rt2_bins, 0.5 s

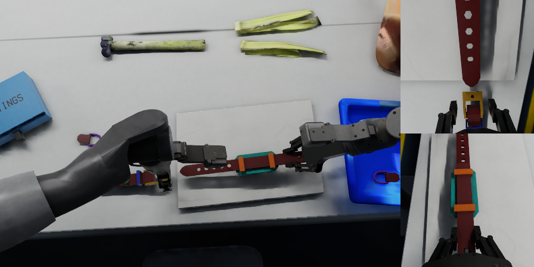R 433 -213 81, -3 67 -74, 100 5 0, 26. L 420 71 68, 0 -4 -100, -100 -4 0, 51. Camera 279 3 850, 28 -2 -96, -6 -100 0

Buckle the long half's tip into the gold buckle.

0 128 128 128 128 128 128 206 127 131 127 130 129 128 78
